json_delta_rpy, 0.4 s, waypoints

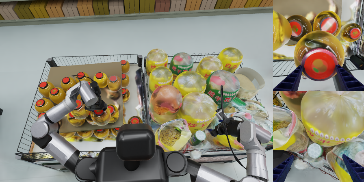R 234 -522 405, 48 25 -84, 48 -88 1, 103. L 366 213 442, 16 0 -99, 0 -100 0, 68. Camera -101 -34 1408, 53 -1 -85, -5 -100 -2

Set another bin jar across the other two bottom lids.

{"left": {"position": {"x": 20.3, "y": 3.6, "z": -0.4}, "rotation": {"roll": -0.3, "pitch": -0.8, "yaw": 0.2}, "grip": 0.27}}
